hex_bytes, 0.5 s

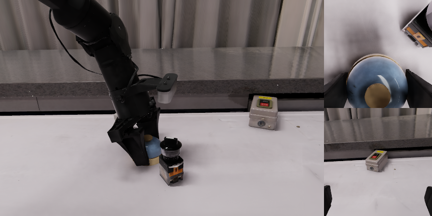R 273 78 170, -3 17 98, 100 9 1, 100. L -30 234 358, 29 95 -10, -30 -1 -95, 62. Camera 250, -1 38 92, 100 2 0

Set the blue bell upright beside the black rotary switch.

80080080080080080000084982A7C07E88018788ED
